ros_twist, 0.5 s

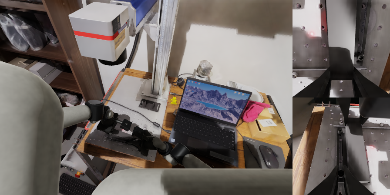R 388 122 40, 25 86 -44, 97 -25 6, 8. L 442 225 49, -1 2 -100, -97 25 2, 29. Base. Camera 66 60 692, 69 -2 -73, 0 -100 2

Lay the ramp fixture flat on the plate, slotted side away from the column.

right_twist: {linear: {x: 0.000, y: 0.000, z: 0.001}, angular: {x: -0.09, y: 0.09, z: -0.01}}
right_gripper: {position: 0.000}
left_twist: {linear: {x: 0.003, y: 0.000, z: 0.002}, angular: {x: 0.00, y: -0.01, z: 0.00}}
left_gripper: {position: 0.018}
cmd_vel: {linear: {x: 0.000, y: 0.000}, angular: {z: 0.000}}
